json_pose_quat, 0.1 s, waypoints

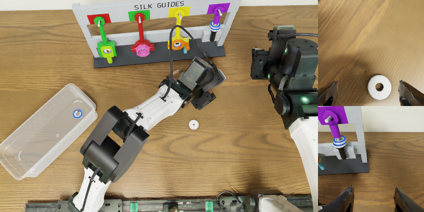R 403 -250 274, 82 0 -57, 0 -100 0, 40. L 379 -126 62, 33 -51 -80, -86 -51 -3, 57. Camera 43 39 904, 32 -1 -95, -2 -100 0
{"right": {"position": [0.403, -0.250, 0.274], "rotation": [0.001, -0.885, 0.001, -0.466], "gripper": 0.040}, "left": {"position": [0.379, -0.126, 0.062], "rotation": [0.147, 0.822, -0.472, 0.283], "gripper": 0.057}}

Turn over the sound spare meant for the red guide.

{"right": {"position": [0.402, -0.251, 0.274], "rotation": [0.000, -0.885, 0.002, -0.466]}, "left": {"position": [0.364, -0.129, 0.041], "rotation": [0.153, 0.822, -0.485, 0.257], "gripper": 0.058}}
